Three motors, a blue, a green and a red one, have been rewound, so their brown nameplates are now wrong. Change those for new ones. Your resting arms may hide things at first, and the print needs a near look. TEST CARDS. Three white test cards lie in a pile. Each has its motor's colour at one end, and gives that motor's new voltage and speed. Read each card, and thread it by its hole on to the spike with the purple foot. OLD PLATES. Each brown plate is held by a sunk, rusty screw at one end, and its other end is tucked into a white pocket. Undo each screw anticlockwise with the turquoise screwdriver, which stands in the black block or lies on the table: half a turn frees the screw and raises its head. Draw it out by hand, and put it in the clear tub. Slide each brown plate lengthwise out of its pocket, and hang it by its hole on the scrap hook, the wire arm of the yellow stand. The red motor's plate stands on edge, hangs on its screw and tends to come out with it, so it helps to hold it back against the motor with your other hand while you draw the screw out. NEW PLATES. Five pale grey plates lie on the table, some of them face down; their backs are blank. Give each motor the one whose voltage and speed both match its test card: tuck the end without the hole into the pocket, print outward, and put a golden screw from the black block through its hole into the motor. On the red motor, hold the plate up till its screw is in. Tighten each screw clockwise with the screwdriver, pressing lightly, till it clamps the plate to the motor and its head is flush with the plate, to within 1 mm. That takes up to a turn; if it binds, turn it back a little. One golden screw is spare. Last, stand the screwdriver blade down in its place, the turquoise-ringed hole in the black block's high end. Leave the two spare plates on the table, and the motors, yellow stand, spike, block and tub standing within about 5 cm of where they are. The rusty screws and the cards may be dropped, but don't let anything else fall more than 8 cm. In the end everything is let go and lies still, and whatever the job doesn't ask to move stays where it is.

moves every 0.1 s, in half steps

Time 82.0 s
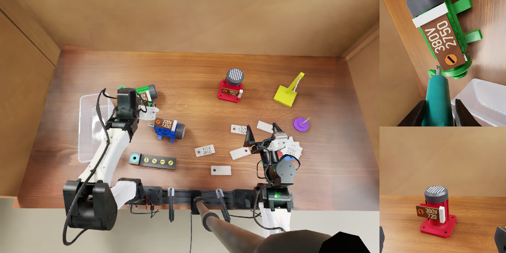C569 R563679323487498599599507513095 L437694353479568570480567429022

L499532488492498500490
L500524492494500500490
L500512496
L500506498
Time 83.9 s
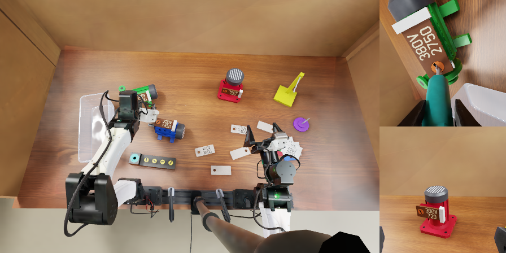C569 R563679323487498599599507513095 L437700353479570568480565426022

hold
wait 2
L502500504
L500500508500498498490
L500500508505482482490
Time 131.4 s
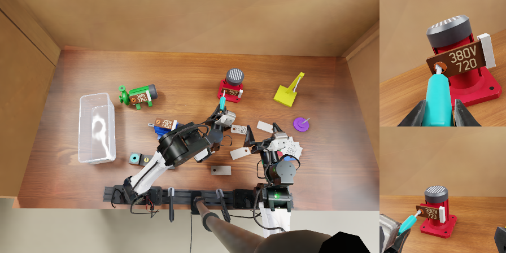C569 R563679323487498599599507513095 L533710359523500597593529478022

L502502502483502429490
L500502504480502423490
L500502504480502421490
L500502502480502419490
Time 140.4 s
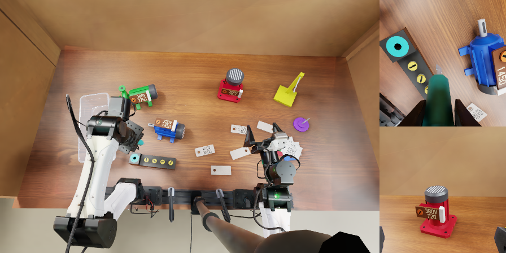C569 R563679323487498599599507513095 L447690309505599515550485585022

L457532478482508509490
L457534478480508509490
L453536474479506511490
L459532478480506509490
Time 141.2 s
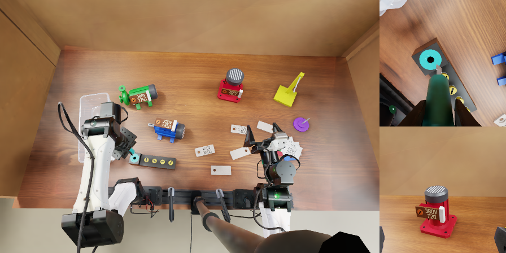C569 R563679323487498599599507513095 L438697303499600504556497582022

L490526498492496502490
L490526504494496502490
L490526504496496502490
L490526504496496502490
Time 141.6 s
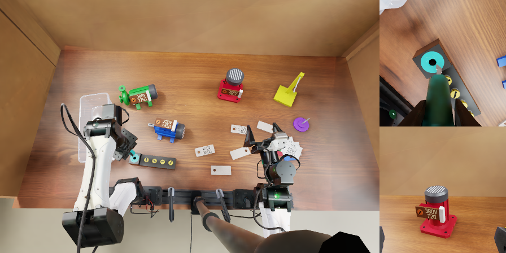C569 R563679323487498599599507513095 L438700302499600503557498582022

L490520502494496500490
L490512502496494500490
L490510504496494500490
L492510504496494500490
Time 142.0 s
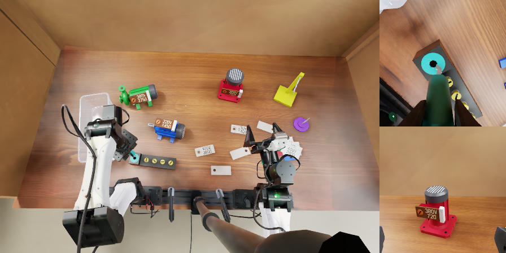C569 R563679323487498599599507513095 L438701302499600503557498582022

L492510504496494500490
L492508502496494500490
L494508502496496500490
L496504502
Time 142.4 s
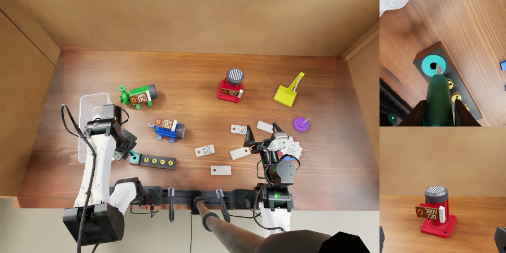C569 R563679323487498599599507513095 L437702303499600502556499583022

hold
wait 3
L500502496498496500490
L500502492498494500490
L500504490498492500490
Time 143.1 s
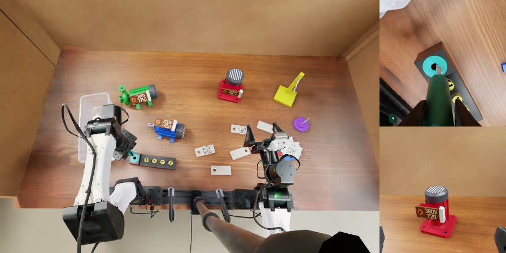C569 R563679323487498599599507513095 L437703302499600501555500584022

L499504488498492500490
L500502490498494500490
L500500494
L500498496
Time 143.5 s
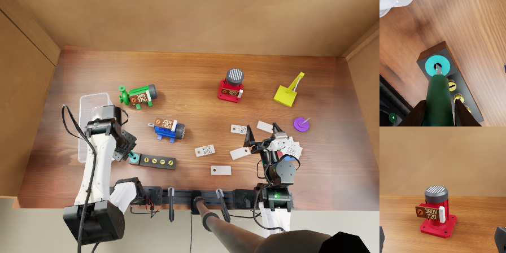C569 R563679323487498599599507513095 L437703302498600500553501585022

L502498494
L502498496
L502498496
L502498496
hold
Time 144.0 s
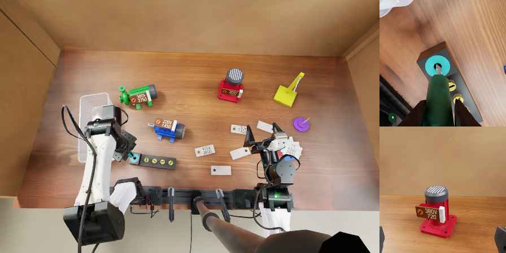C569 R563679323487498599599507513095 L437703302498600500552501585022

hold
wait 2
L502502498
L502502496
L502502496
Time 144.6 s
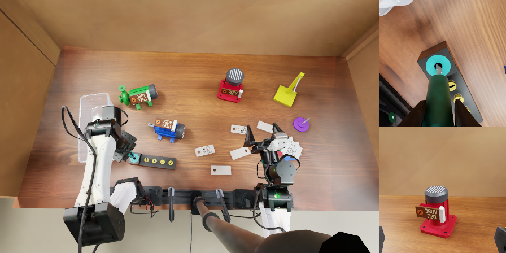C569 R563679323487498599599507513095 L437703301498600500552501586022

hold
L500504502
L500508504
L500512504
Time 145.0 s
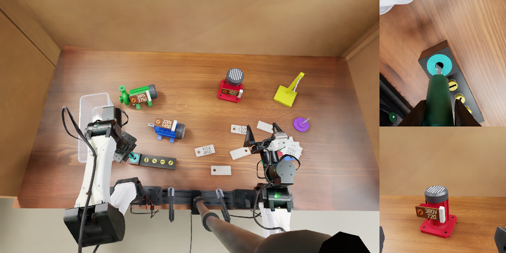C569 R563679323487498599599507513095 L437704301498600499552501586022

L500514502
L500510506
L498508504
L498504504
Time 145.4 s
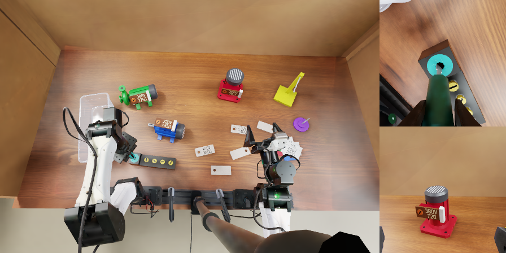C569 R563679323487498599599507513095 L437705300499600499552501586022

L498504506
L498504506
L498504506
L500504504
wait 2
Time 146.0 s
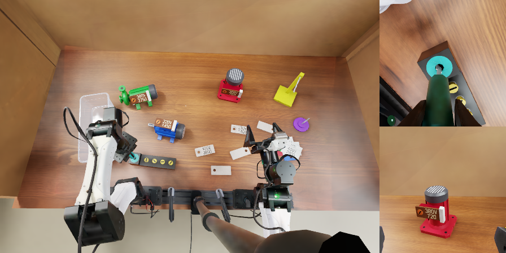C569 R563679323487498599599507513095 L437705301498600499552501586022

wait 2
L500508502
L500516502
L500524500
L500524498
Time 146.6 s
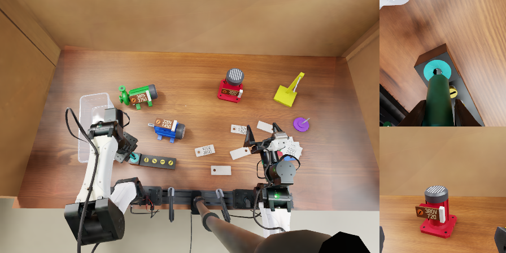C569 R563679323487498599599507513095 L437708302498600500552501586022

L500522498
L500514498
L500512498
L500512500
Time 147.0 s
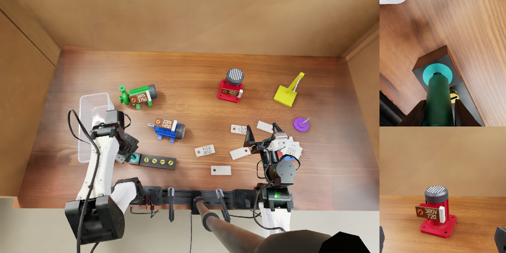C569 R563679323487498599599507513095 L437711301498600500552501586022

L500516500
L500516498
L500512498
L500506498
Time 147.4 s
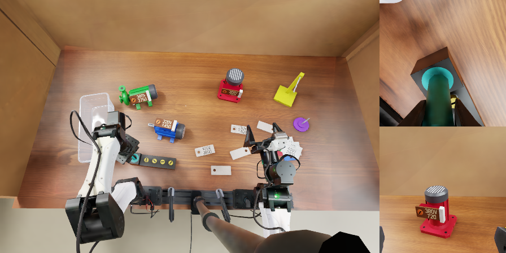C569 R563679323487498599599507513095 L437714301498600499552501586022

hold
hold
hold
L500500500502500500531
L500500500502500500531
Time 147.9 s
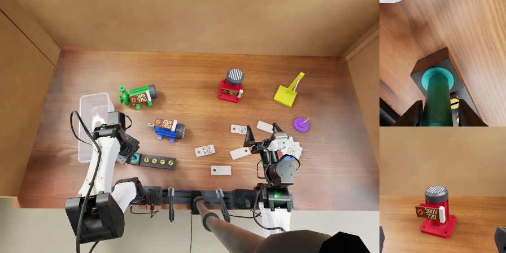C569 R563679323487498599599507513095 L437714301498600499552501586040

L500498500502500500523
hold
hold
hold
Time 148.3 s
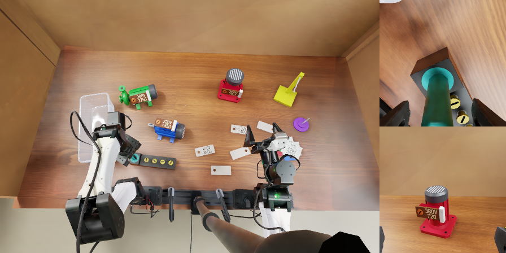C569 R563679323487498599599507513095 L437714301498600500552501586051

L500474498
L502450496
L515432523502500500495
L529426559506498500495
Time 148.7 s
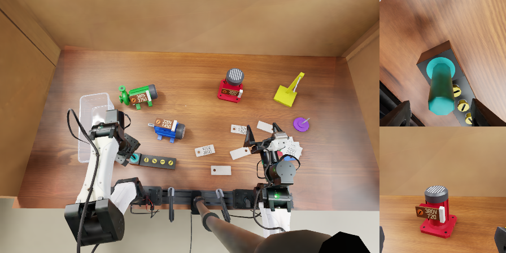C569 R563679323487498599599507513095 L438707302498600499553502585048

L544440574504496500489
L550456574502492498491
L552464574502488498500
L552472574502488498495
